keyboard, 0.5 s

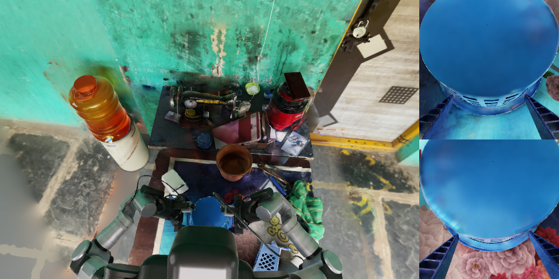R 68 1209 273, -61 79 2, 3 -1 100, 103. L -102 1209 279, 67 74 -2, -3 0 -100, 103. Camera 1274, -1 87 50, 100 1 0

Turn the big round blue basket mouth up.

R> f1 w1 x6 L> d1 s1 x7
